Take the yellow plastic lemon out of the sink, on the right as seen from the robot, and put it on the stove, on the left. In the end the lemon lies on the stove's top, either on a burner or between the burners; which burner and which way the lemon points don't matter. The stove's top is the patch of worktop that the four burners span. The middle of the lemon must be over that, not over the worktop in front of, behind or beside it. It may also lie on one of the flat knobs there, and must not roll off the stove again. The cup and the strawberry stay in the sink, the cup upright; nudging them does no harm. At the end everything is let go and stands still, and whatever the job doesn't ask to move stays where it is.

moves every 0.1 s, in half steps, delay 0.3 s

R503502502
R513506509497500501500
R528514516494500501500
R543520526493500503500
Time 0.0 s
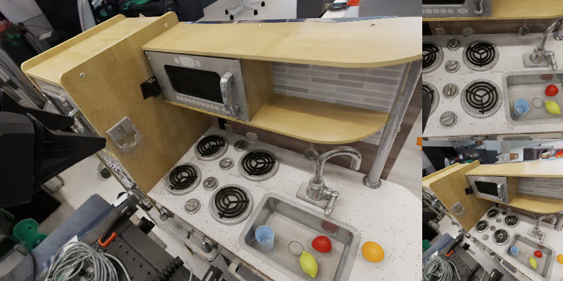C541 R454533308551564558576498435087

R557530531491502503500
R569540537488502504500
R580552539488502504500
R590566541487500506500
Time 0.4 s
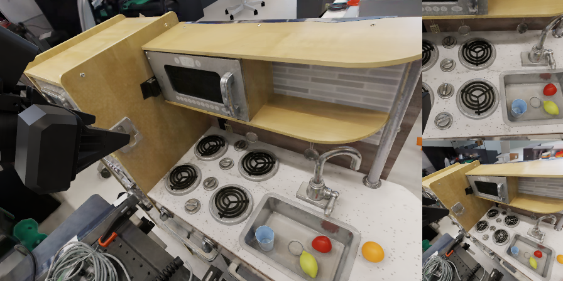C541 R462537313550567555576497435087

R599580540484500506500
R604594536484500506500
R609612527486502507500
R608626519484500509500
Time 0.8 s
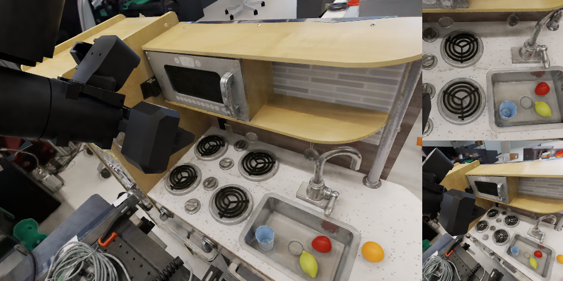C541 R477548319548573548575494434087

R603640511484500509500
R597650502486500510500
R589658492486500510500
R580662481486500510500
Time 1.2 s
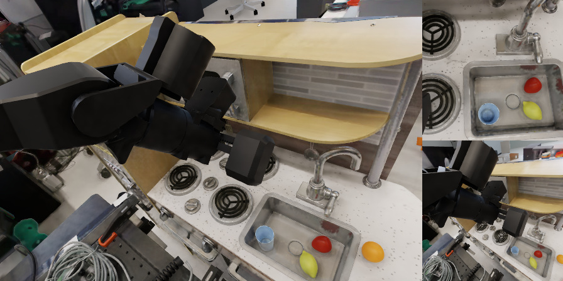C541 R498573324544581540576491435087

R568664473488500511500
R554662469491500511500
R542654466491500511500
R530642462492498509500
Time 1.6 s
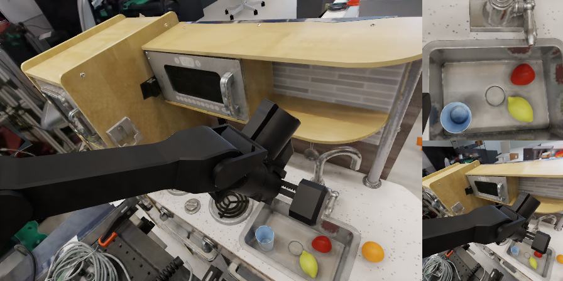C541 R514605321537587531576490436087

R520626463493498507500
R512610465496500507500
R507590471496500507500
R506564477
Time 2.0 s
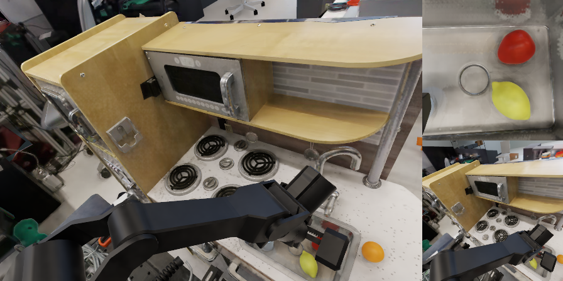C541 R521636313531591526577492437087

R502536487
R501512496
hold
hold
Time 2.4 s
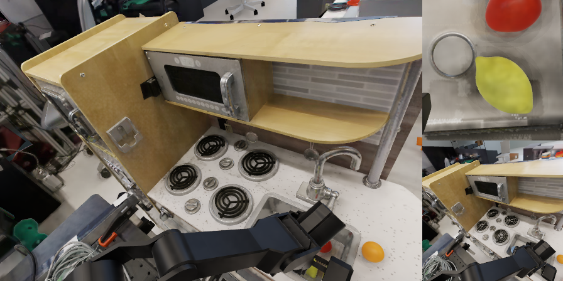C541 R522652307527593524577494437087

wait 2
R502504501499500502481
R503506502499500502481
R503508499500500500494
R500510500500500500508
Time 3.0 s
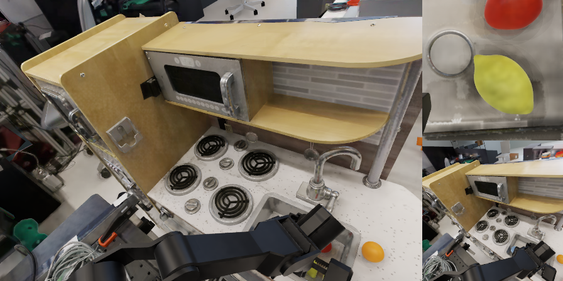C541 R522653307527593524577494437080

R502510501
R503510502
R502510501
R501510503
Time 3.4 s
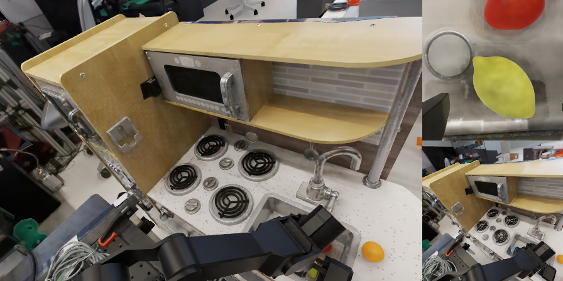C541 R522655308527593524577494437066

R502508504
R501510503
R502510501
R502510501
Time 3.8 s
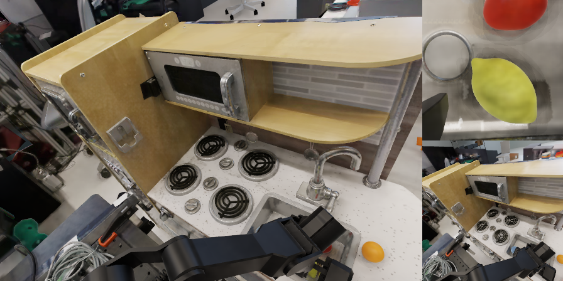C541 R523656308527593524577494437067

R502510501
R503510502
R502508504
R502508501
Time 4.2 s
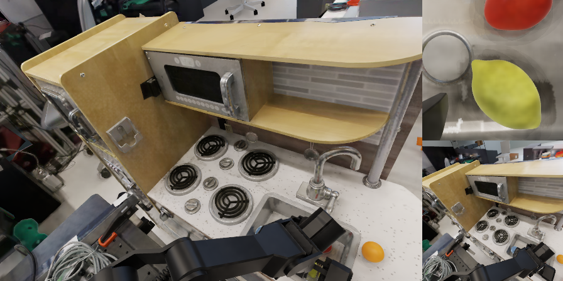C541 R523658308527593524577494437067

R503510499
R502512501
R502510501
R502508501
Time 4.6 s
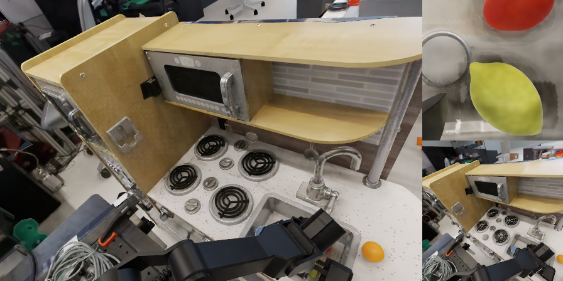C541 R523660308527593524577494437067

R503508502
R502510501
R501510503
R500508500
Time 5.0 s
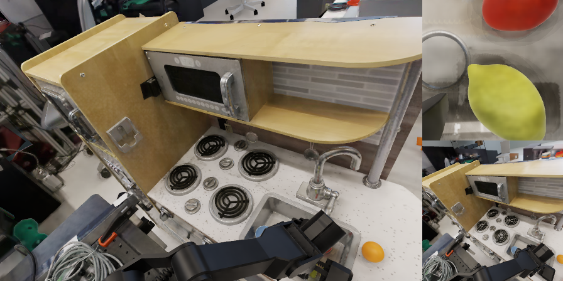C541 R524662309527593524577494437067

R500504500
hold
hold
hold
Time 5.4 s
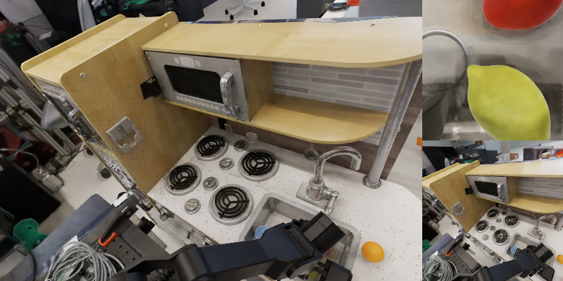C541 R524663309527593524578494437067

hold
R502500501498500499460
R499502502500500500460
R500500500500500500460
R500500500500500500463
R503500499500498500464
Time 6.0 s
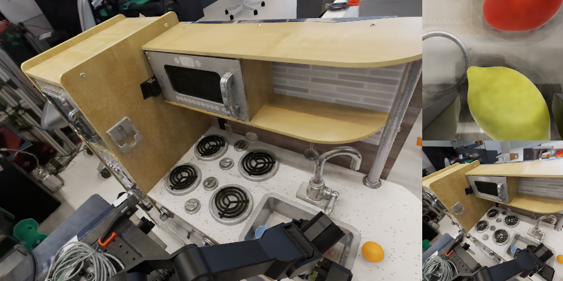C541 R524663309527593524578494437046

R500500500500500500464
R500500500500500500464
R501470498
R497440498
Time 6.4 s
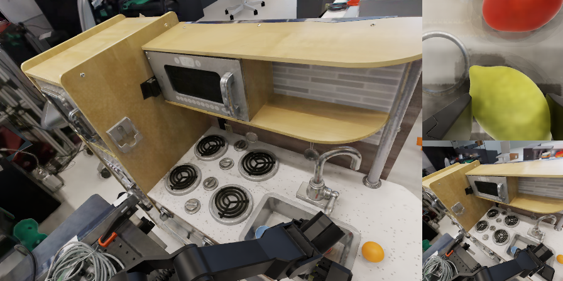C541 R524663309527593524578493437037

R492408504
R487390513
R468394527
R453396541
R469442528
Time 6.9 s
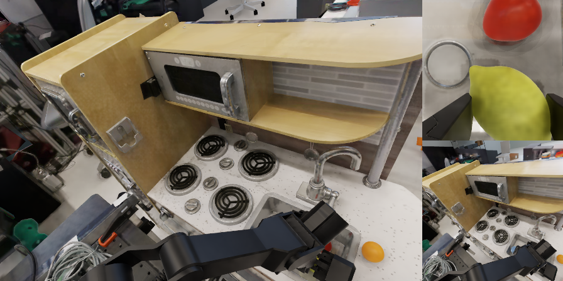C541 R523648310527593524578493438037

R490482508
R502500497
hold
hold
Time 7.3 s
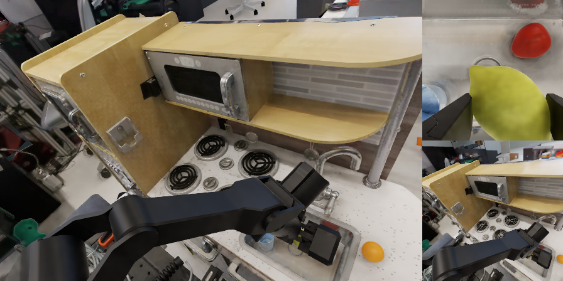C541 R518634316528593524578493438037

hold
hold
hold
hold
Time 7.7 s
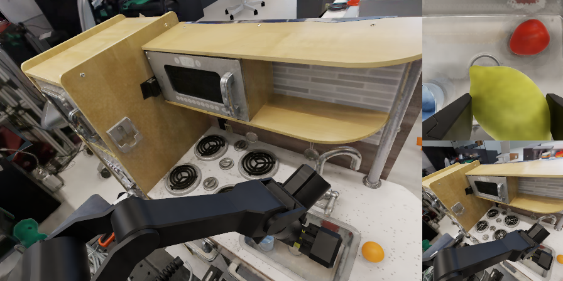C541 R518635315527593524578493437037

R481502528500494500490
R430510590501478503490
R364514660501460503490
R320520683501450503490
R318518660503454502490
R373510600503468502490
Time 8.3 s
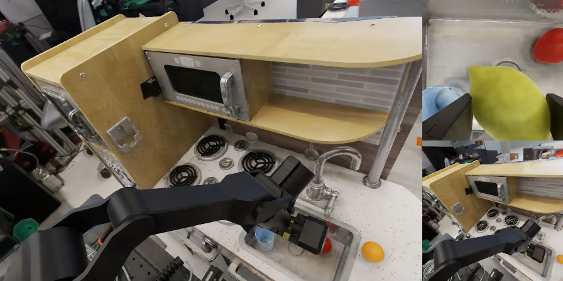C541 R509636326525593526583494445037

R447502539502488501490
R495500504
R505498496
hold
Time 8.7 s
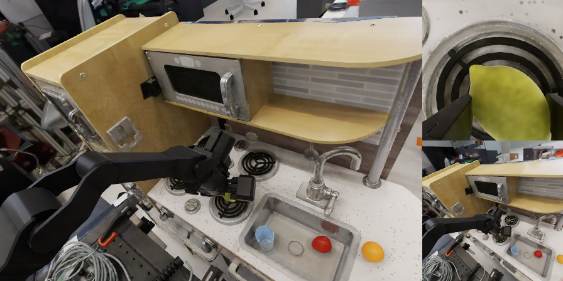C541 R478639353514593533596496471037

hold
hold
hold
R500502500
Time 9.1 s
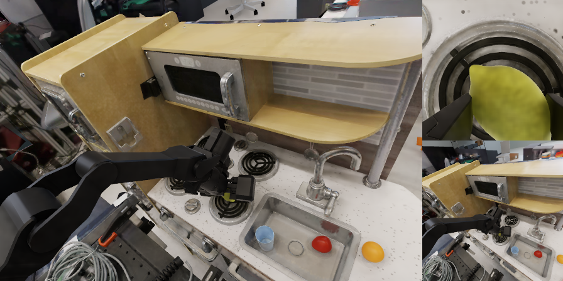C541 R479639352514593533595496470037

R500508500
R500510500
R500510500
R500508500
R500508500
R500510500
R500512500
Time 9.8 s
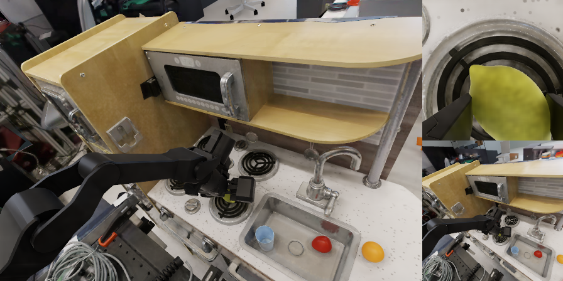C541 R479640352515593533595496470037

R501510503
R500510500
R498512499
R500510500
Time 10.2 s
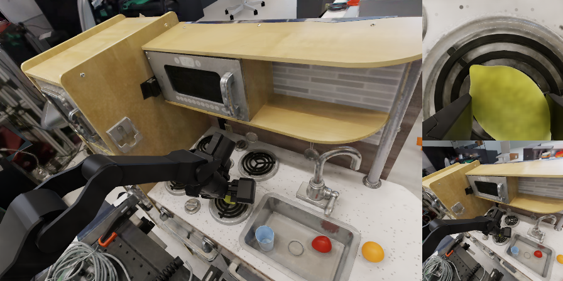C541 R479642352514593533595496470037

R501510503
R500510500
R500500500
R500500500
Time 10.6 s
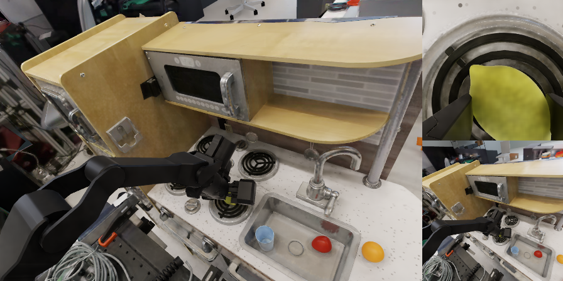C541 R479643352515593533595496470037

R497502501
R497500498
R498500496
hold
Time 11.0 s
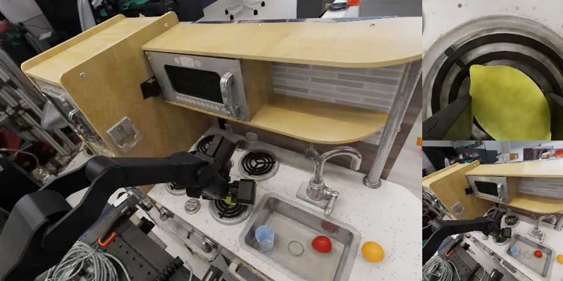C541 R480643352515593533595496470037

hold
hold
R497500501500500500540
R500500500500500500540
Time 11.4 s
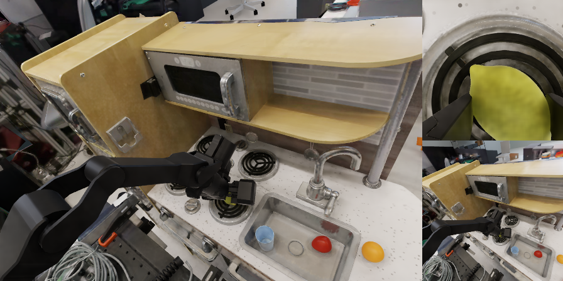C541 R479643352515593533595496470037

R498500499500500500540
R500500500500500500526
R502498501500500500506
hold
hold
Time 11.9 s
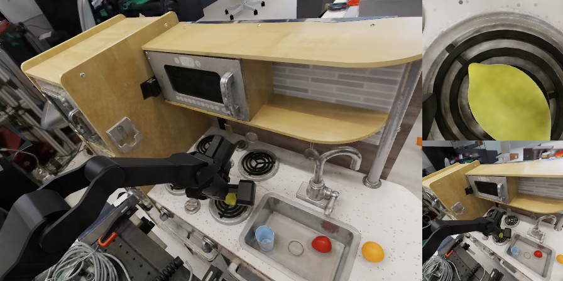C541 R479644352515593533595496470081

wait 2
R497466493
R493432486
R491400482
R490384479
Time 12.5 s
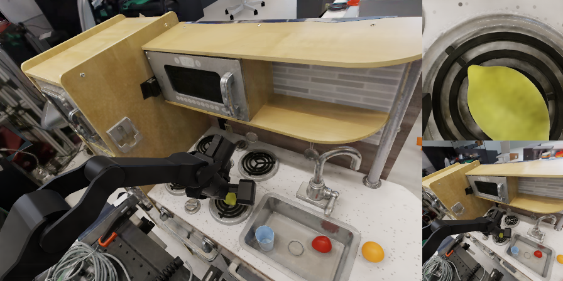C541 R479643352515593533595496470086

R493428486
R498476496
R497504501
hold
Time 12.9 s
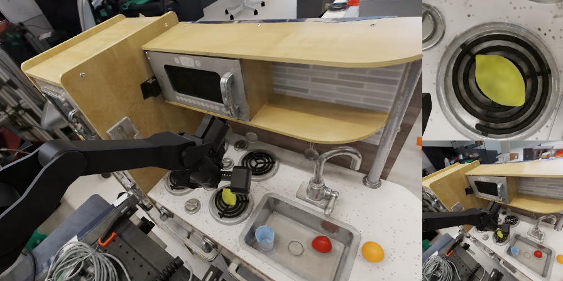C541 R478624349515593533595496469086

hold
hold
hold
hold
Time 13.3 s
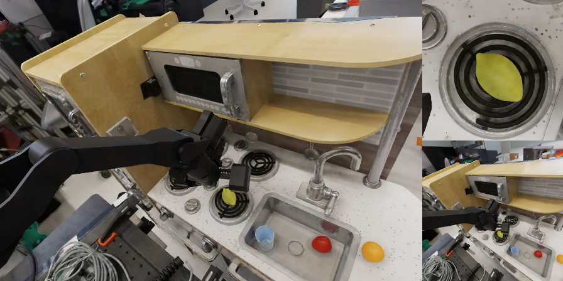C541 R478623349515593533595496469086

hold
hold
hold
hold
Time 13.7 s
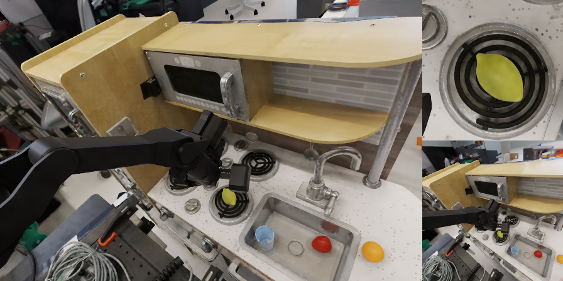C541 R478623349515593533595496469086

hold
hold
hold
hold
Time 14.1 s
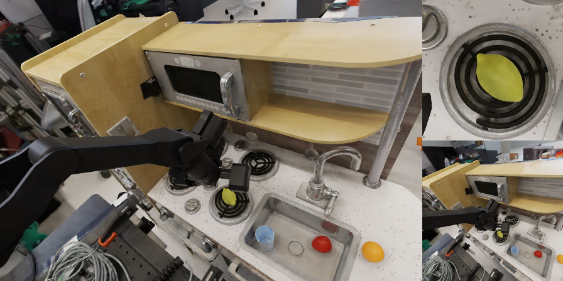C541 R478623349515593533595496469086

hold
hold
hold
hold
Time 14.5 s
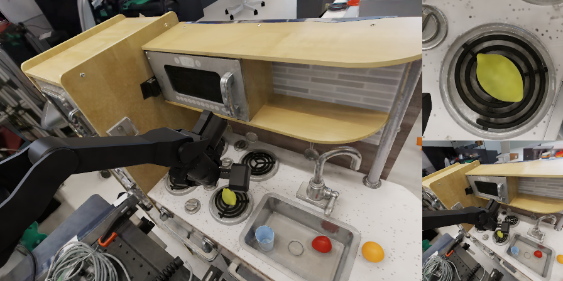C541 R478623349515593533595496469086

done
